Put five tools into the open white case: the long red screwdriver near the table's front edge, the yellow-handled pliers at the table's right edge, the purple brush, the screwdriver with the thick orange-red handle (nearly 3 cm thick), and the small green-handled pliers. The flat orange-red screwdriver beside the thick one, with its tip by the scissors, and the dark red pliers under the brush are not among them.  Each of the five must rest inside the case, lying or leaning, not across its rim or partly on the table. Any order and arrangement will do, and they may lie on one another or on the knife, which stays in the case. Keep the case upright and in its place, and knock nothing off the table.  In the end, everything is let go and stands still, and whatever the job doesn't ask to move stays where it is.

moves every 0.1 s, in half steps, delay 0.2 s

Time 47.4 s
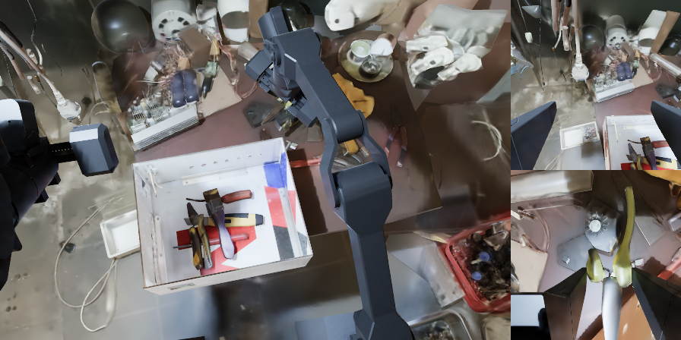C566 R512680369502597525572517432037 L424620319486566574599504516087

R464486382500472478490
R469498381501466472490
R472512381502460472490
R472520381504458472490
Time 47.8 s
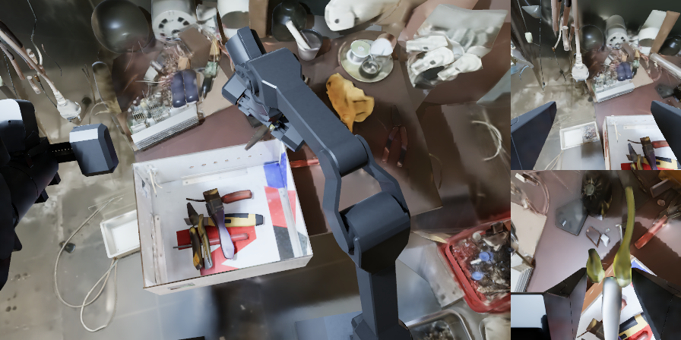C566 R503672348506596526579511440037 L424620319486566574599504516087

R470540389502452472490
R471554397502448474490
R471576417500442478490
R472594433496440478490
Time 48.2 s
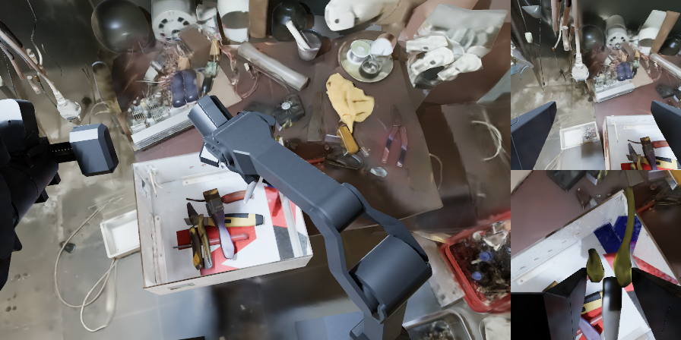C566 R498677326515594532595496468037 L424620319486566574599504516087

R479600462496448482490
R486600479495458486490
R495578493499474492490
R498558498498482496490
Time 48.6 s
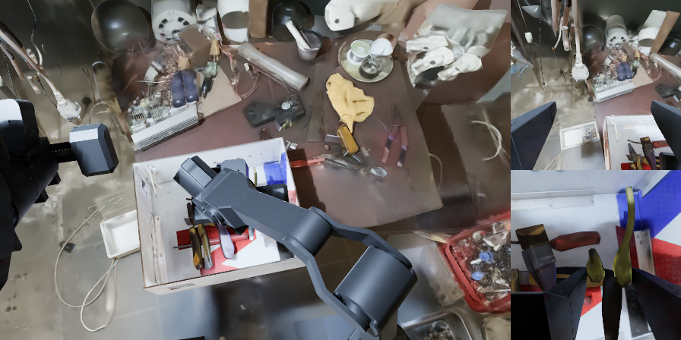C566 R493694315514592536598482506037 L424620319486566574599504516087

R500534500500490498490
R500524500500494498490
R500512498500496498514
R500504502500498500513
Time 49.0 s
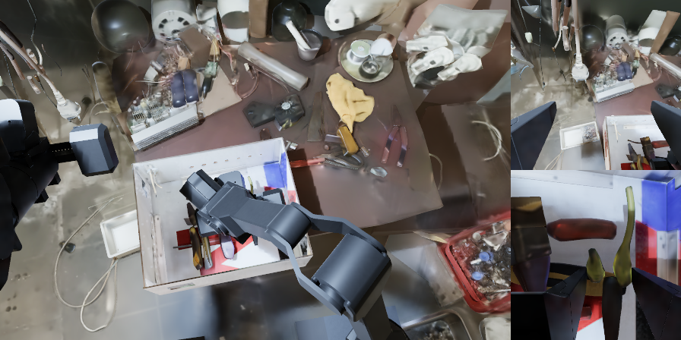C566 R492705314513592536596480517037 L424620319486566574599504516087

R502502500500500500511
hold
hold
hold
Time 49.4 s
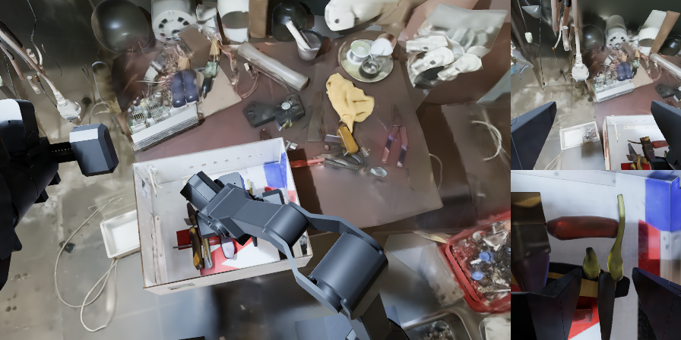C566 R492706314513592537596480518047 L424620319486566574599504516087

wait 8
R498488500
R496478500
R488448499498500502500
R484426499496500504500
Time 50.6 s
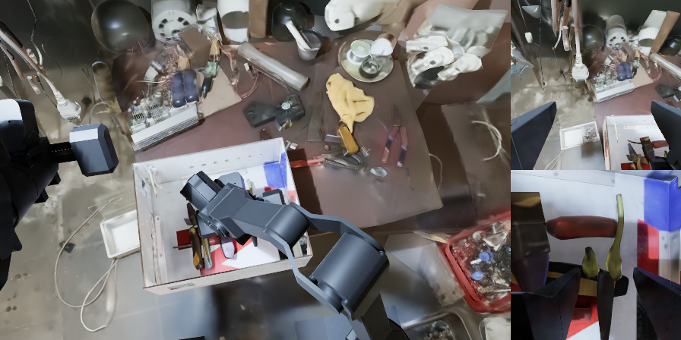C566 R492705314513592537596479518048 L424620319486566574599504516087

R472402498491500509519
R466392493487500511519
R460384494487500515527
R460386494486500517515
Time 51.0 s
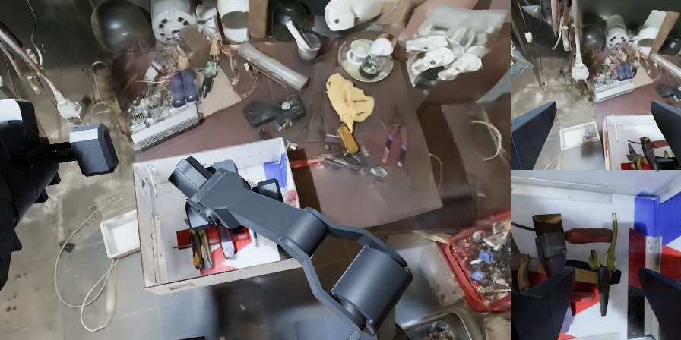C566 R488689314510594533597484519065 L424620319486566574599504516087

R464400495488500517510
R470416493489500515500
R480446496493500509500
R486464497495500506500
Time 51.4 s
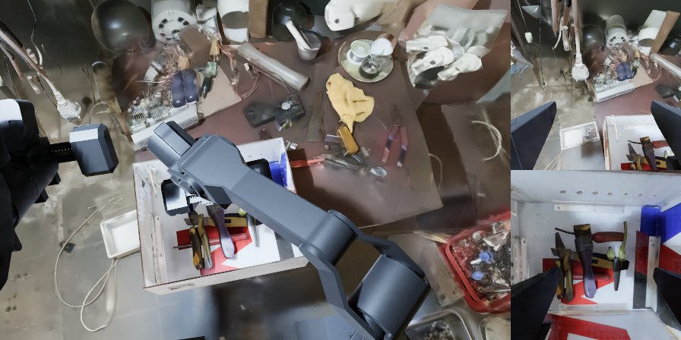C566 R481669313499597524598496520086 L424620319486566574599504516087

R494486499
R498494500
hold
hold
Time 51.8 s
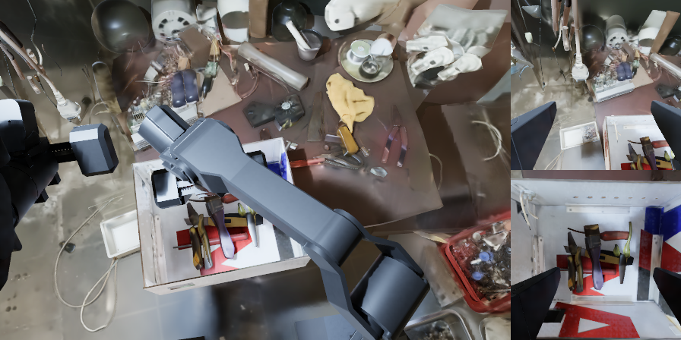C566 R478662312496598521598500519086 L424620319486566574599504516087

hold
hold
hold
hold
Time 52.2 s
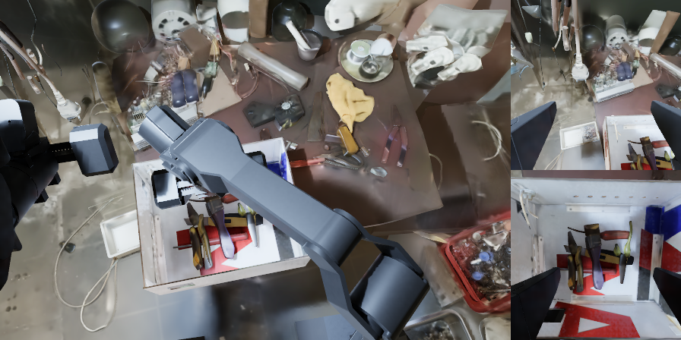C566 R478662312496598521598500519086 L424620319486566574599504516087

hold
hold
hold
hold
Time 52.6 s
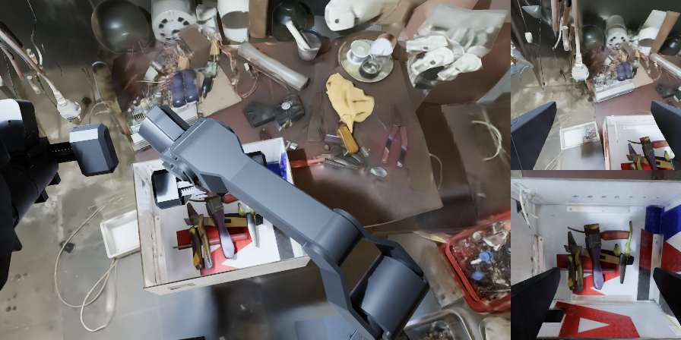C566 R478663312496598521598500519086 L424620319486566574599504516087

hold
hold
hold
hold
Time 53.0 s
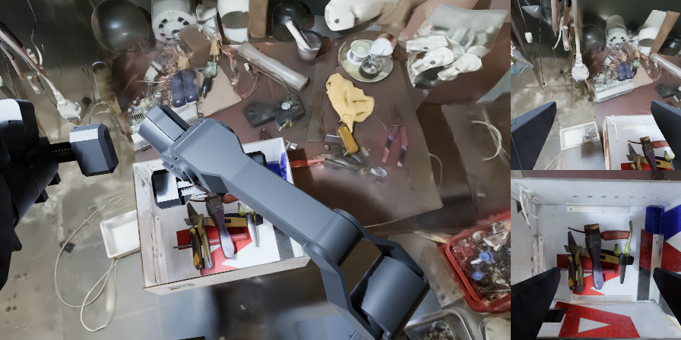C566 R478662312496598521598500519086 L424620319486566574599504516087

done
